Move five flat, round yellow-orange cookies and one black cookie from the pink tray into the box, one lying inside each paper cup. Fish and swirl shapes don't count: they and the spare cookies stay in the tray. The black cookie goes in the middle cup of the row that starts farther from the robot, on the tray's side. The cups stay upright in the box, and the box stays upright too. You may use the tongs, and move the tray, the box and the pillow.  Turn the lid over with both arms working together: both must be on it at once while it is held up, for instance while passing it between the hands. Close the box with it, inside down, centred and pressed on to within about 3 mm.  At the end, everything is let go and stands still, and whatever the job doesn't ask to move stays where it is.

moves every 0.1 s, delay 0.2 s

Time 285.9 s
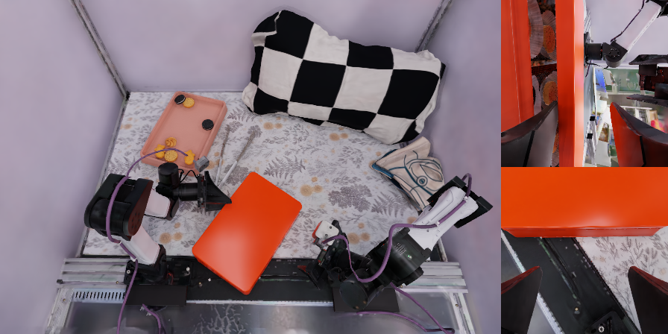C560 R533699305428548550557500582089 L481717348598515510515402491049

hold
hold
hold
hold
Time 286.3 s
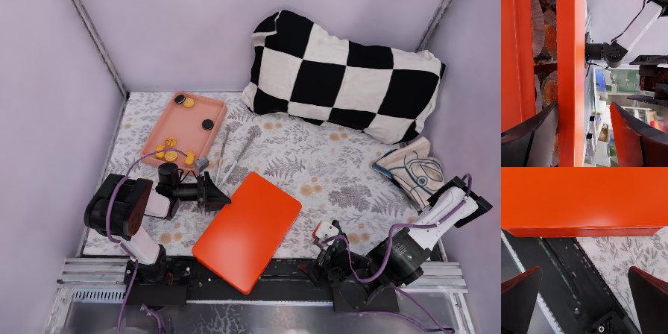C560 R533699305428548550557500582089 L480718348598515510516402491049

R495514503497500496500
R489528507495500493500
R486537507493499491500
R483545502491495489500
R478544495489490490500
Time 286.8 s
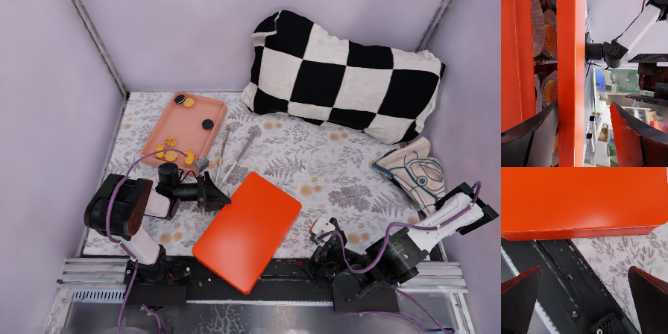C560 R533702309433551554562498579089 L480718348598515510516402491049

R478539492490490491500
R477542493489490491500
R476541493489490492500
R480533493490491496500
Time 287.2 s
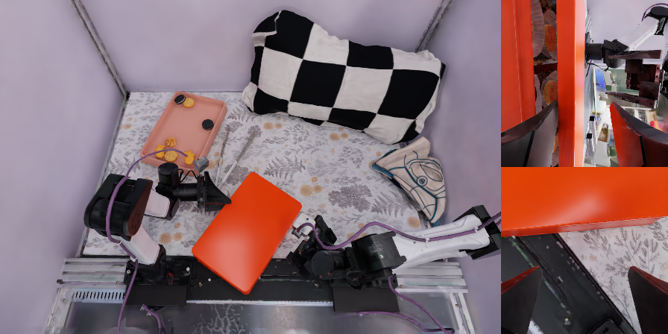C560 R529714312441562551562495578089 L480718348598515510516402491049

R480529496491493497500
R479524495491493499500
R480519496492494500500
R482516499494495501500
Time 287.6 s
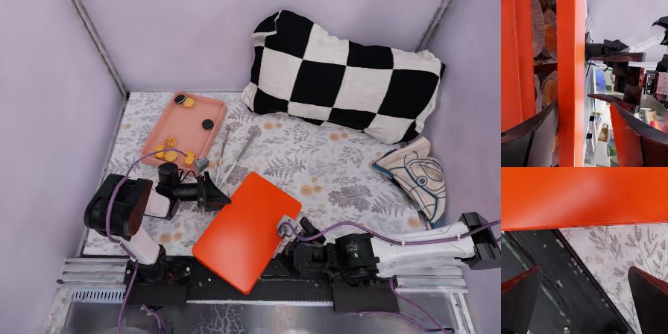C560 R525724313446572545559494580089 L480718348598515510516402491049

R483511499495495502500
R482506500496495504500
R486505499497496503500
R486503498497496503500
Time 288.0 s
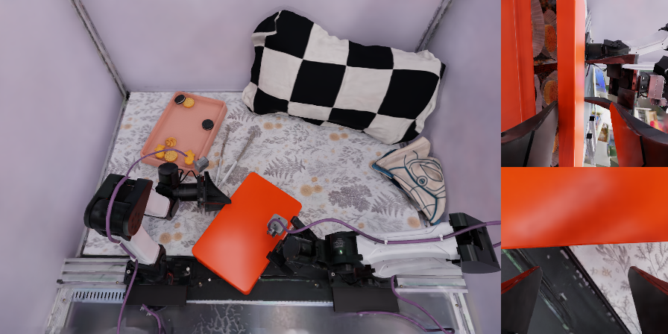C560 R521729315448575542558495581089 L480718348598515510516402491049

R486500498497496504500
R486500500497497504500
R485498500497497505500
R484496499498497505500
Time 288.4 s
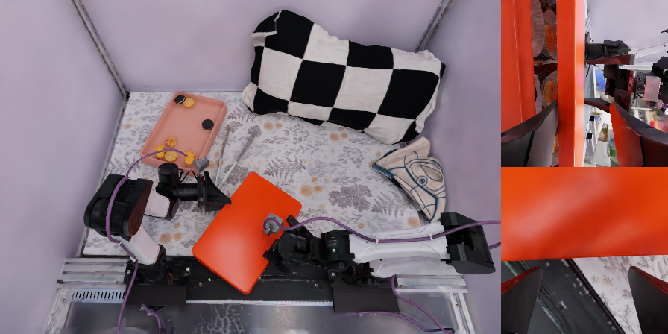C560 R520731316449576541557495582089 L480718348598515510516402491049

R485495498498497505500
R486494498498497505500
R488494497497497506500
R489494497497498506500
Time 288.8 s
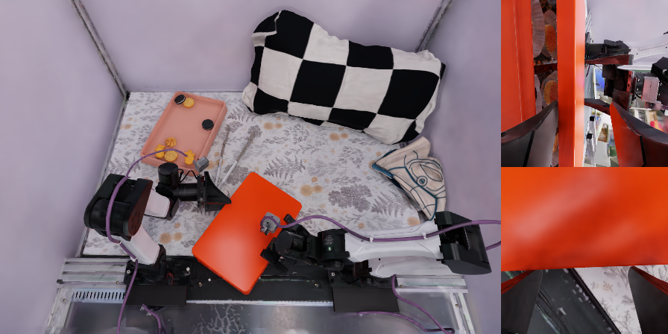C560 R518732317449576540557494582089 L480718348598515510516402491049

R489494497498498506500
R489494497498498506500
R490494498498498506500
R491494498498499505500
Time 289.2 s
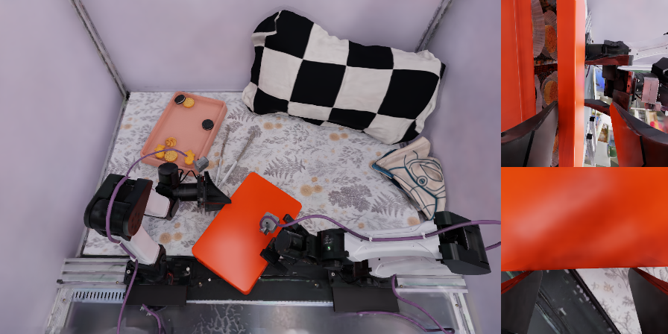C560 R518732317449576539556495583089 L480718348598515510516402491049

R493495498499499504500
R495496498500499503500
R496496499
R498497499
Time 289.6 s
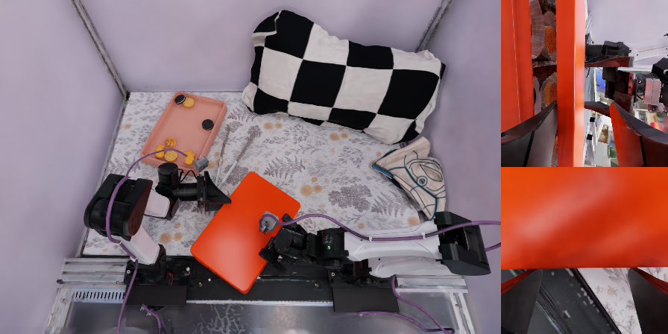C560 R516731316447576538556498583089 L480718349598515511516402491049

R499498500
hold
hold
hold
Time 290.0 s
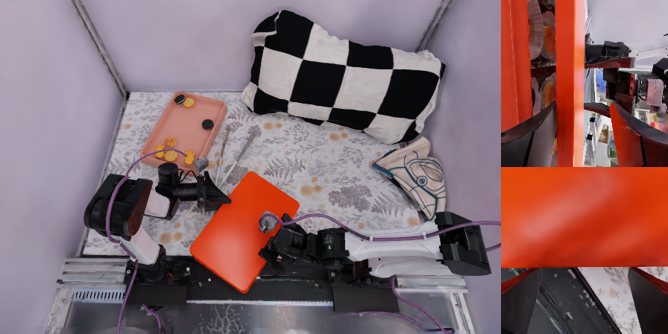C560 R515730316445575537556499583089 L480718349598515511516402491049

L500500499
L499500500
L495499502
L492499504
L488498507
R502501500 L487497509
R503502500 L490496508502503499500
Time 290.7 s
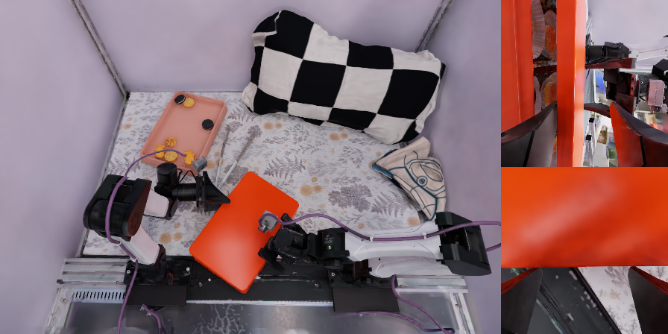C560 R515730316444574538556500583089 L479718349598516512517402493049

R503502500 L491497506502503499500
R503502500 L492498504501503499500
R503502500 L492498505
R503502501 L493497504
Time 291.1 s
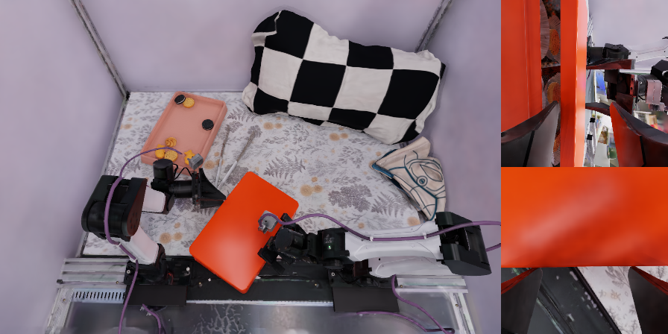C560 R515730316444574538556500583089 L476718352598516512517402492049

R503502501 L494497504501503499500
R503502501 L493497503501503499500
R503502501 L494497503
R503502501 L495498502
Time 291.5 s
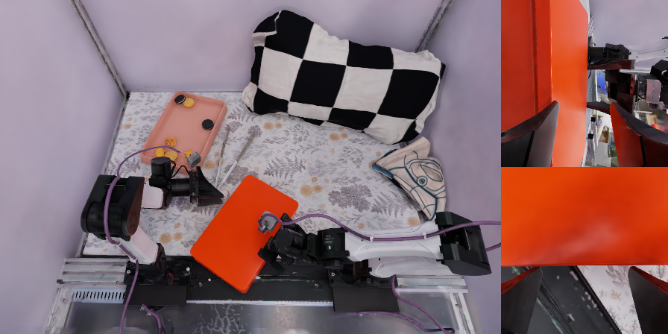C560 R514730316444574537555500583089 L474718353598516512517402492049

R502501501 L496498500
R502501501 L497497499
L498497500
L499496500
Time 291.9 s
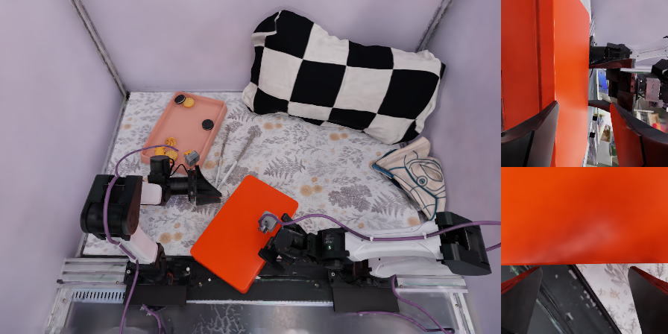C560 R515730316445574538556499583089 L472718354598516511518402491049

L499496500
L499496501
L499496501
L499498500
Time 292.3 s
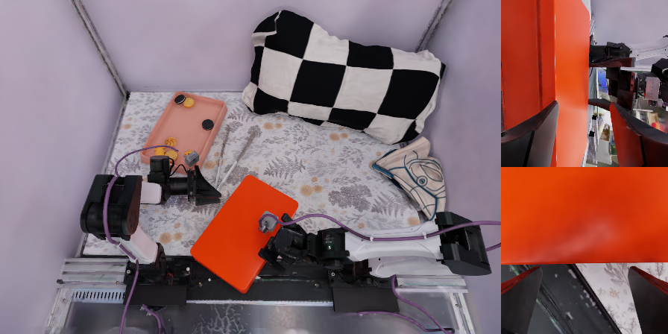C560 R515730316445575538556499583089 L472718354598516511517402491049

hold
hold
hold
hold
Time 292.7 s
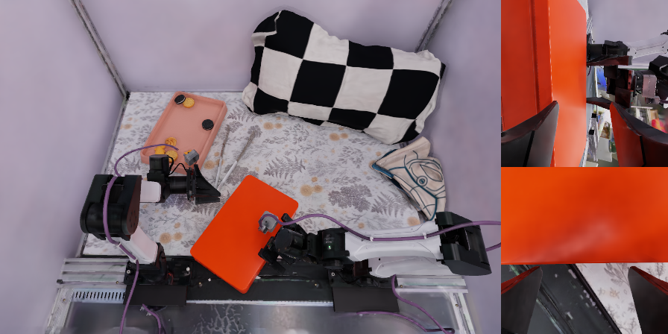C560 R515730316445575538556499583089 L472717354598515510516402490049

hold
L500496501
L500491501
L502491500
L504492498
L510496494
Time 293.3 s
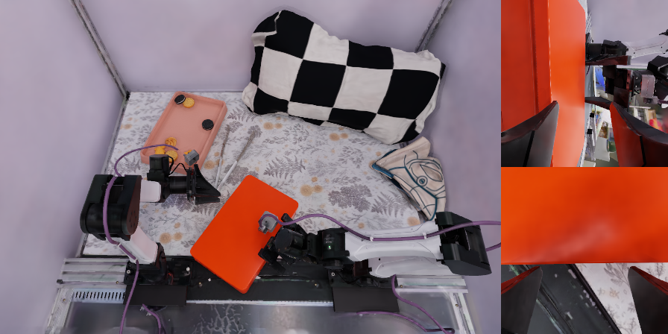C560 R515730316445575538555499583089 L472716354598515509516402491049

L515500489
L518505486
L518508487
L515507494501497501500
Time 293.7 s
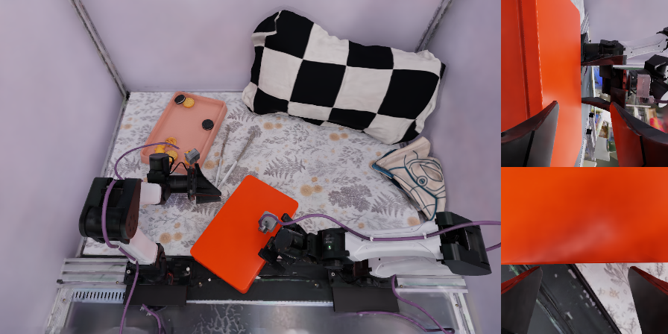C560 R515730316445575538555499583089 L474715352599514508514401491049

L510510499500496501500
L506512501499495502500
L504511501499495502500
L503511500500496502500
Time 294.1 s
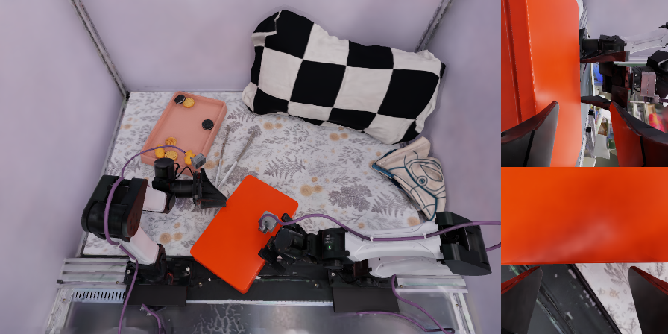C560 R515730316445574538555499583089 L477716350599513507513401490049

L503514499499497502500
L503516498499497502500
L503515497499497502500
L503511497499497502500
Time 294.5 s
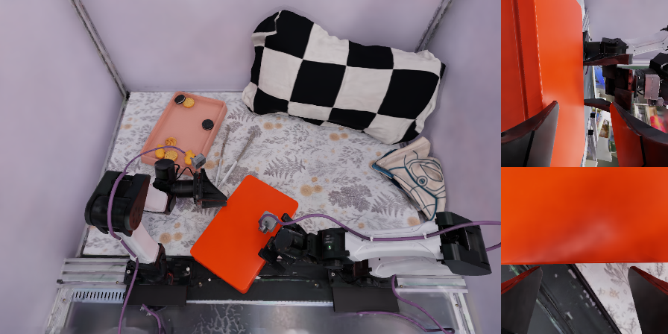C560 R515730316445574538555499583089 L477718351599513508514401490049

L503507498499497502500
L503506498499497502500
L503506498498497502500
L503506498498497502500
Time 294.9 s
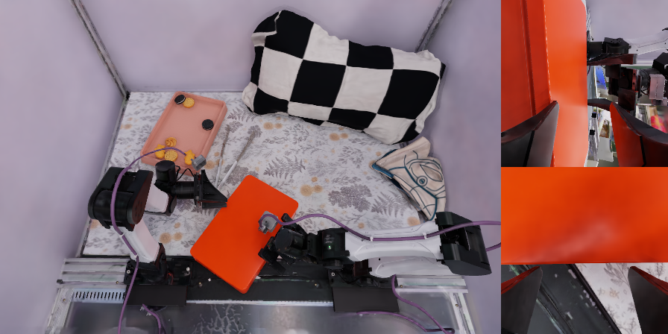C560 R515730316445574538555499583089 L477719351599513508513401489049

L503506497498497502500
L502505498
L501503500
L500503500
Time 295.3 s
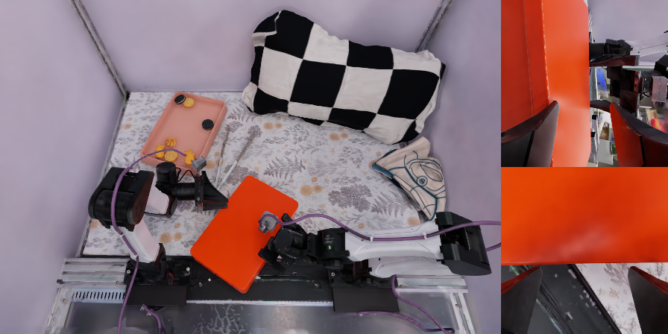C560 R515730316445574538555499583089 L478720350599514510515402490049

L500503499
L500503499
L500503499
L500503499
L500503499
L500503499
L500502499
L500502499
R510494493 L500494498
R520488486500500501500 L500486498
R526470483504500505500 L498475500
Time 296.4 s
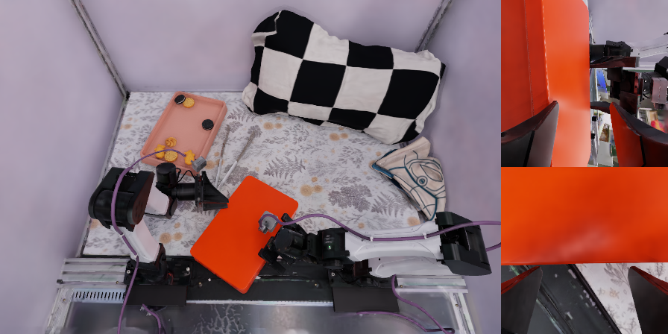C560 R515730316445574538555499583089 L478720350598514510515402490049

R530458483506502508500 L496465501
R530457489508504508500 L492461507503502498500
R527458495508506507500 L489461513503502498500
R521462500507507506500 L488464515503502497500
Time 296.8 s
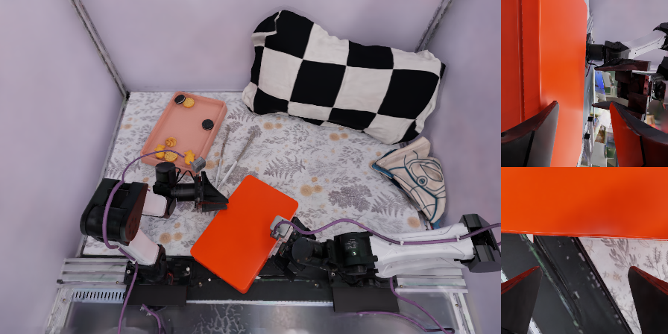C560 R520719310435566537551501586089 L478717348598517511518402494049

R516474504506508503500 L489469510502502496500
R514478505505508503500 L488471506503504495500
R512481504505507503500 L487471507504504495500
R511479502504506504500 L486469510507504495500
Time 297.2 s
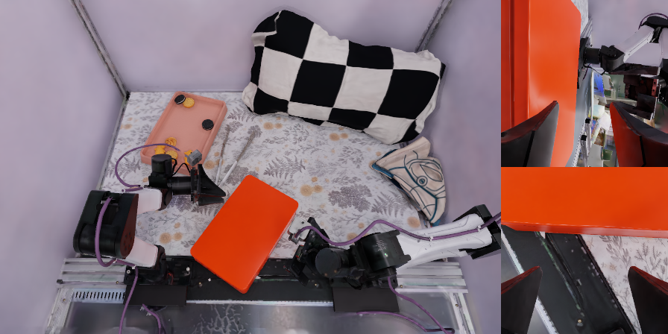C560 R525708307429558541551501586089 L476713351597520513520402496049

R508478503503505505500 L488470509507504494500
R507482505502506504500 L491472505507505494500
R506485505502505504500 L494474504506504493500
R505488503502505503500 L495474504507504493500
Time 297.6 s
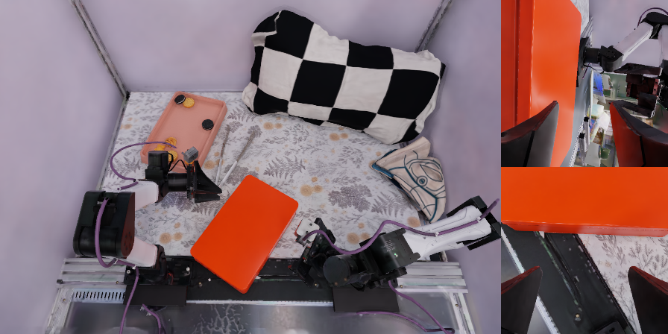C560 R527703306428554544552500586089 L473711353597521512522402497049

R504487502502504503500 L496475505507503493500
R504485502502504503500 L496475505507503493500
R503485503502504503500 L496474507507503493500
R503487503502504503500 L497476506507503494500
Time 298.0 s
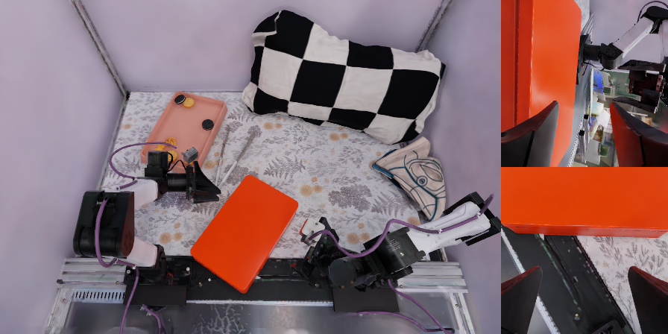C560 R528701306427552545553499585089 L472711353597521511522402498049

R503490503502504502500 L498481502506503495500
R502492503501504502500 L500489498503503496500
R501493504501504501500 L500495497
R501494504501504501500
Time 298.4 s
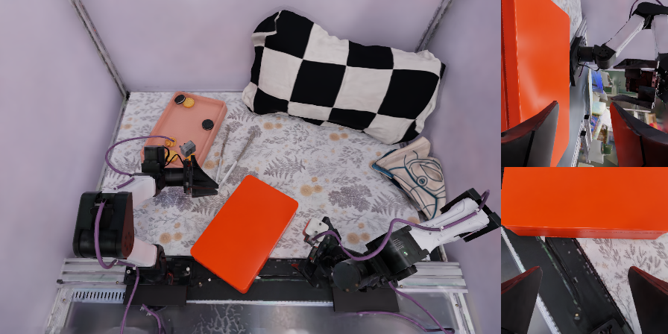C560 R529698306427550546553499585089 L472705355598516511517402491049

R501494503501503501500
R500494503500503501500
R500495502 L500502501
R500498501 L500502501
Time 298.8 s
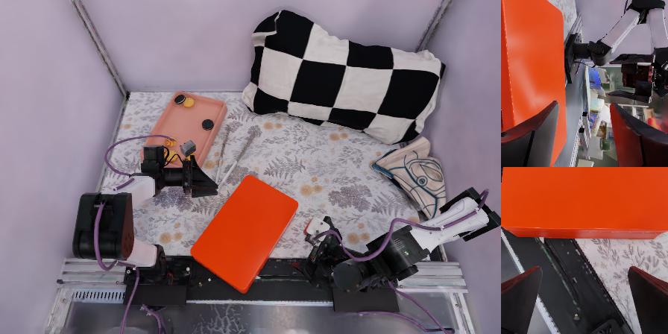C560 R529698306427549547554499584089 L472704354599514509515402490049

L500502501
L500502501
L500502501
L500502501
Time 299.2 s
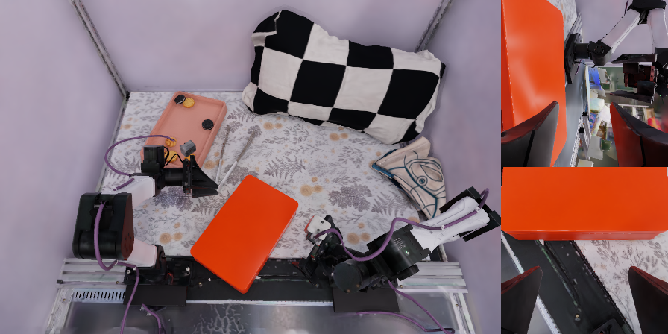C560 R529697307427549549556500583089 L472704354599514509515402490049

L500502501
L500502501
L500502501
L500502501
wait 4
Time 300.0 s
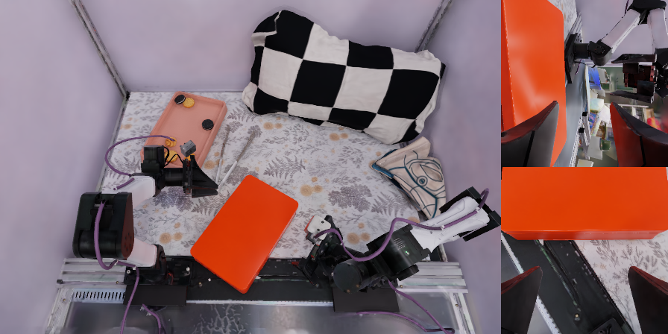C560 R529697307428549549556500583089 L472704354599514509515402491049

hold
hold
hold
hold
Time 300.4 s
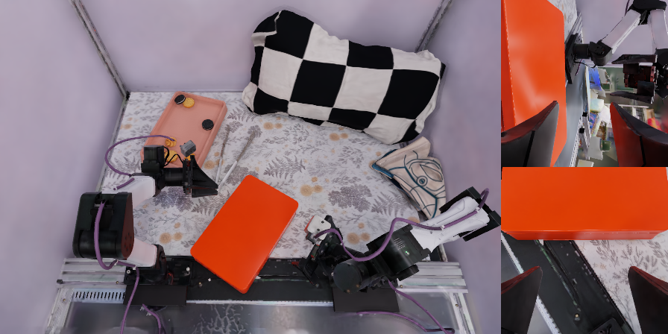C560 R529697307428549549556500583089 L472704354599514509515402491049

done
